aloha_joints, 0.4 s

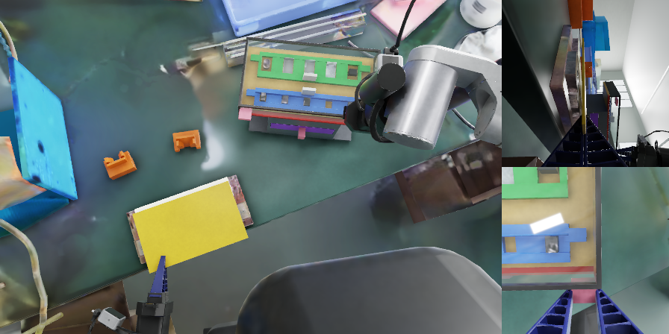R joints -61 -65 58 -113 -64 81 -12, 387 -231 134, 26 -6 -96, -26 -96 -1, 24. L joints 29 16 -19 -66 4 -64 -2, 203 211 27, 98 -18 -1, 0 0 100, 3. Camera 152 36 919, 24 -4 -97, -15 -99 0
[0.505, 0.276, -0.337, -1.150, 0.067, -1.126, -0.040, 0.03, -1.062, -1.143, 1.020, -1.967, -1.114, 1.408, -0.214, 0.23]

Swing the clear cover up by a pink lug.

[0.465, 0.299, -0.397, -1.097, 0.146, -1.159, 0.002, 0.00, -1.062, -1.143, 1.020, -1.967, -1.114, 1.408, -0.214, 0.11]
